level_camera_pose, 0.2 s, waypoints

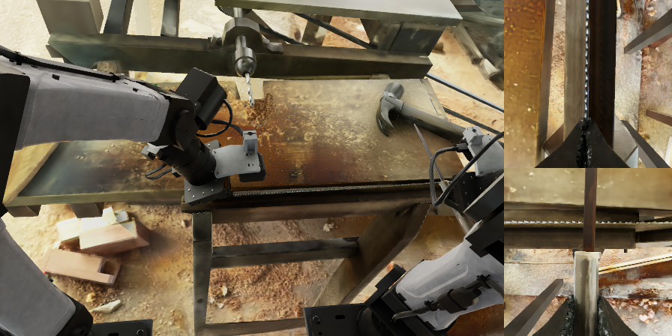R 383 527 313, -7 92 39, 99 2 13, 15. L -20 545 320, 41 91 3, 13 -3 -99, 2. Camera 585, 4 82 57, 100 -5 0
R596632328493592539599502513015 L495636330541591503513497401002

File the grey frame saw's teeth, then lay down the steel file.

R596632329494592539599501513000 L495636330542591504513498401000
